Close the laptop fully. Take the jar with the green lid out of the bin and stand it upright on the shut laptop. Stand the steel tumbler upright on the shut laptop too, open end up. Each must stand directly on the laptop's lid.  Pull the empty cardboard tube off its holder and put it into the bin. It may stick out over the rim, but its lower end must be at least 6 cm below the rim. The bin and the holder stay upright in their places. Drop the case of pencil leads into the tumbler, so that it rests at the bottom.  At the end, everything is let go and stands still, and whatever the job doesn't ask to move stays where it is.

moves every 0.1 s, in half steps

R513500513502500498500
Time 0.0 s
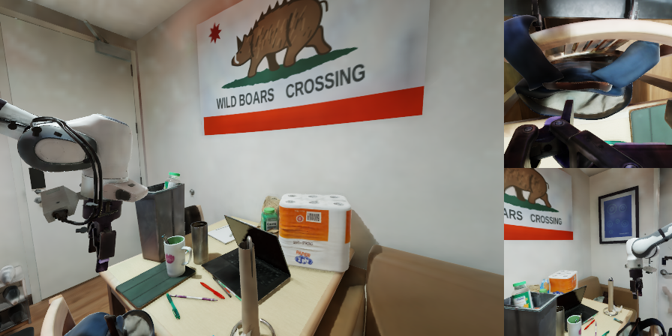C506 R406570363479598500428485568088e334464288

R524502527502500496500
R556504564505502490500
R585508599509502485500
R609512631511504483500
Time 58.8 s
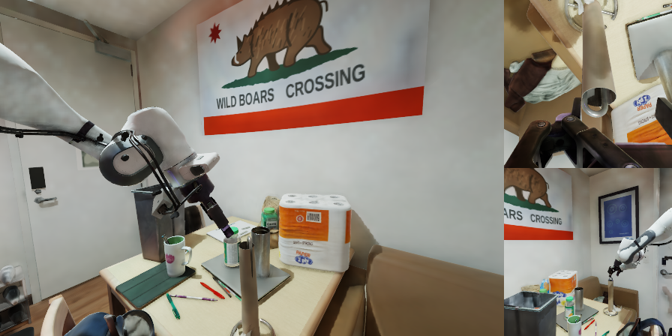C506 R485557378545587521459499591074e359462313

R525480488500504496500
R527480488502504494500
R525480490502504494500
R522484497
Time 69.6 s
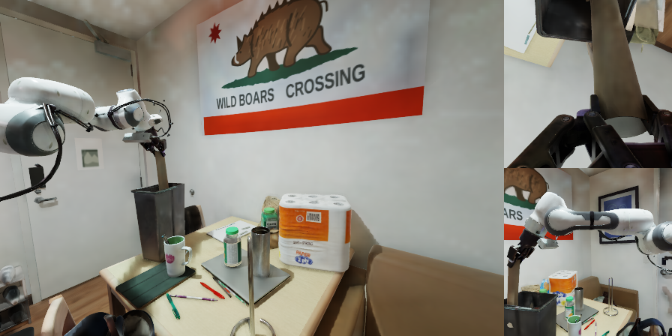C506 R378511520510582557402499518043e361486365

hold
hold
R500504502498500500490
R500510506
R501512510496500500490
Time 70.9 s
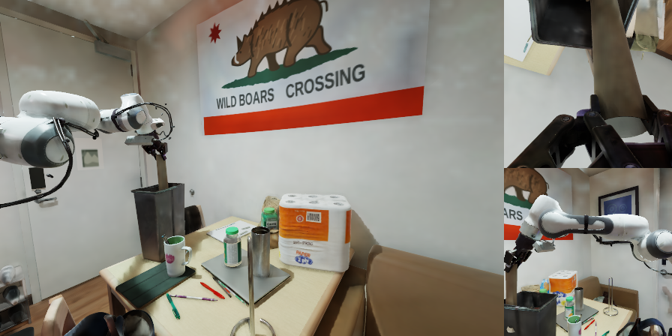C506 R378516523509584553402499518043e360494372

R503514514
R503516512
R503516508
R502516506
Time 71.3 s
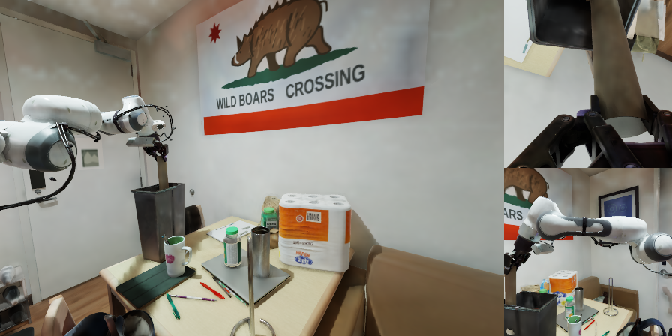C506 R378518524509585552402499518043e360496374

R502518504
R502524504
R500526504
R500532504
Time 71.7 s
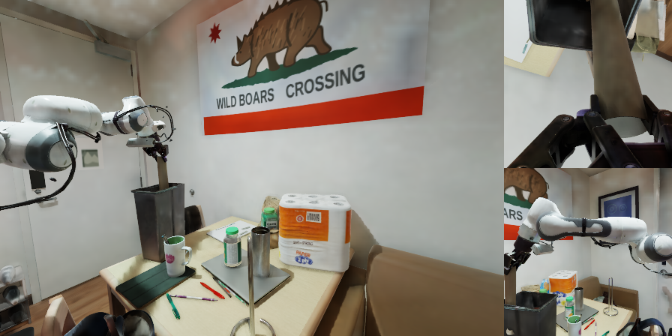C506 R378518524509585552402499518043e360496374

R500536502
R500540500
R500538498
R500538494
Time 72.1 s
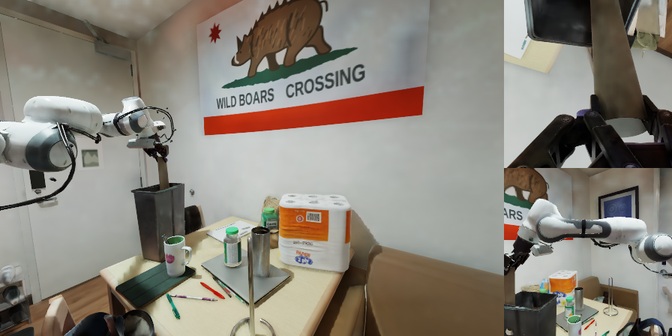C506 R378519526509583554402499518043e360496374

R500500500500500500490
hold
hold
R500504500
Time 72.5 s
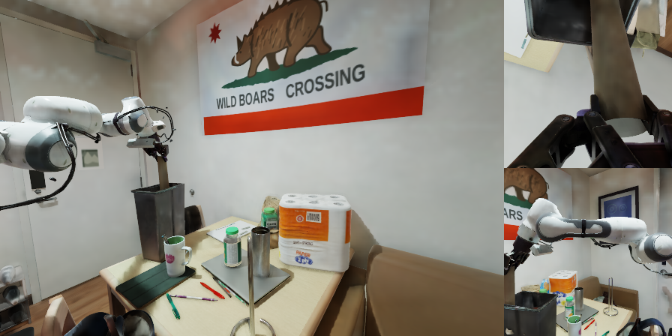C506 R378518526510583555402500518043e360496374

R502506500
R502506500
R502504500500500500537
R502504500500500500537
R502504500500500500537
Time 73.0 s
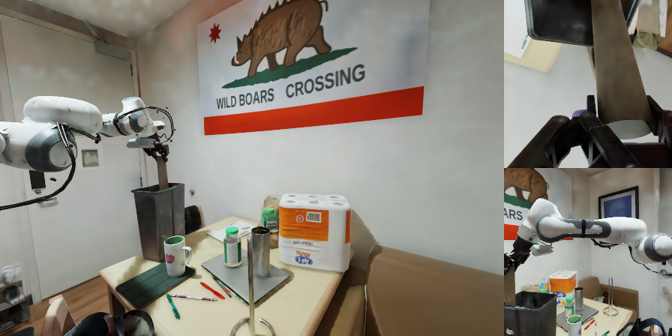C506 R378519526510583554402500518054e360496374

R500502500500500500530
R498486494502500500521
R497474488504500500512
R494448472508500499500
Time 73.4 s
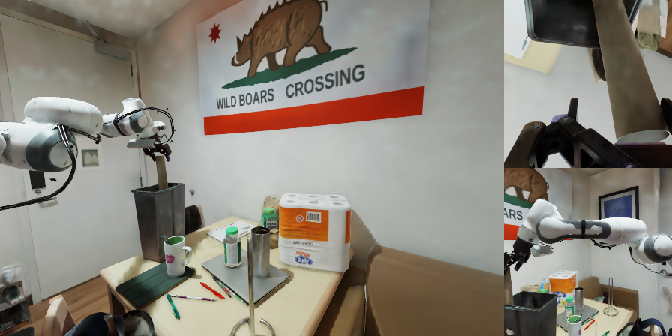C506 R378519526510584554402500518080e360497374

R491424456512500499500
R490412441514500499500
R487410427512500499500
R485424425510500501500
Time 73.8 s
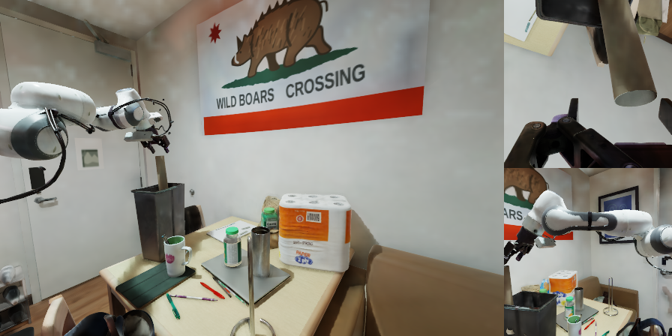C506 R378506522512579561402501517080e360488367

R481440429508502501500
R482460441506502504500
R481476453504502504500
R484488465504502506500
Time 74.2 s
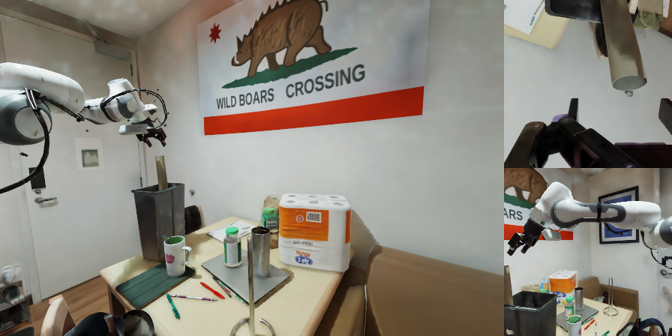C506 R378499517513577563402502517080e359481360

R484494473504500506500
R487496479504500506500
R487498481502500506500
R487496481502500506500
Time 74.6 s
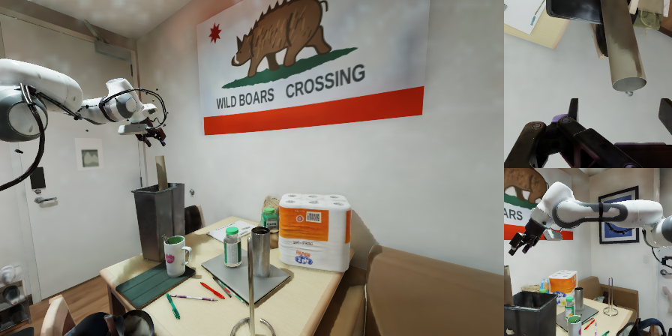C506 R378499515513577563402503517080e359479358

R485494483503500508500
R485494483503500508500
R487498483
R491506487
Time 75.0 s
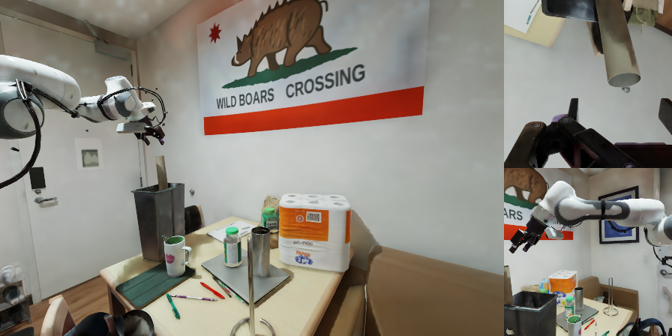C506 R376496514511576564401500517080e359477356

R493512492
R498512498
R500508502
R502502504
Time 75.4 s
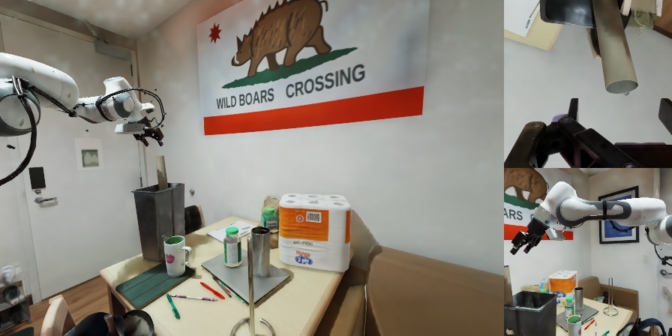C506 R376498513511576564402499517080e359476354

R502498504
R500496504
R500496504
R500496504
R500496504
R500496504
R500496504
R500498504
R500498504
R500500504
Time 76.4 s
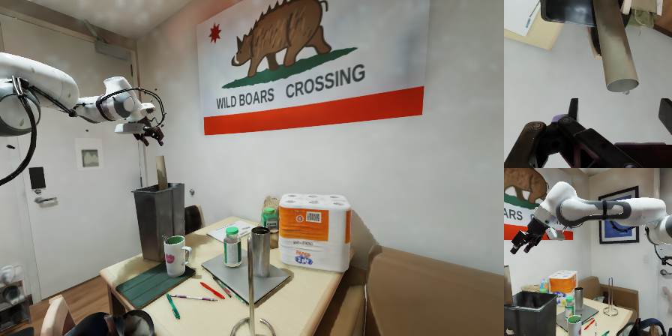C506 R376498513511576564402499518080e359476354

R500502504
R498502504
R498504504
R498504504
R498504504
R498502504
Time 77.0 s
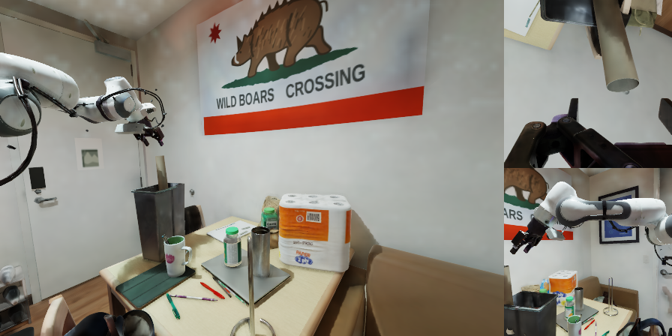C506 R376498513511576564402499518080e359476354

hold
hold
hold
hold
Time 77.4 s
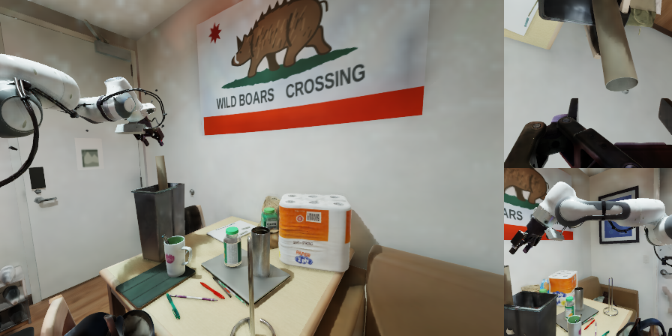C506 R376498514510576564402499517080e359477355

hold
R502500496
hold
hold
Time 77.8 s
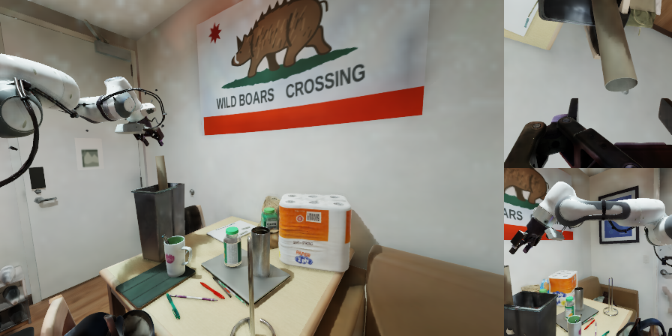C506 R376498514510576564402499517080e359477355

hold
hold
hold
hold
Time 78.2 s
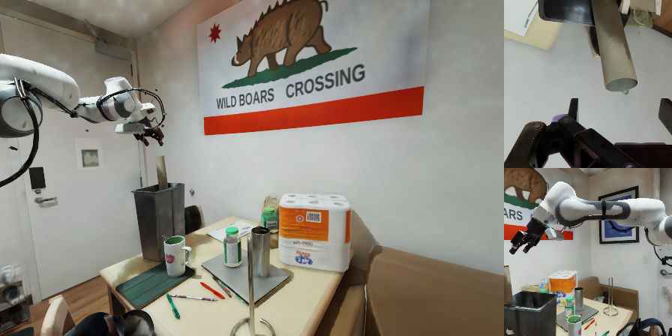C506 R376498514510576564402499517080e359477355

hold
hold
hold
hold
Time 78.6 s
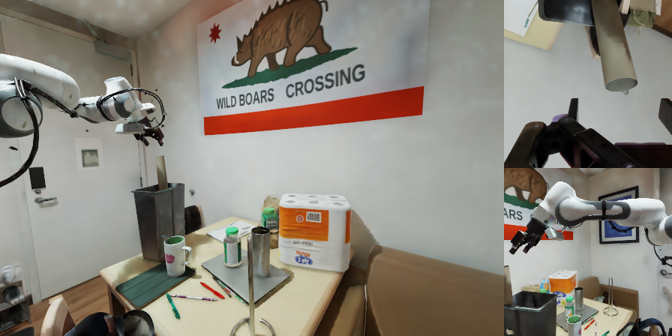C506 R376498514510576564402499517080e359477355

hold
hold
hold
hold
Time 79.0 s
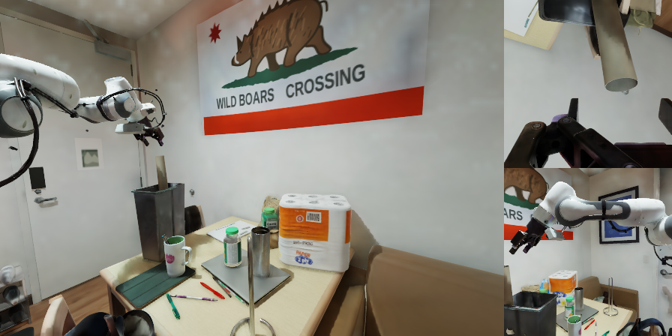C506 R376498514510576564402499517080e359477355

done
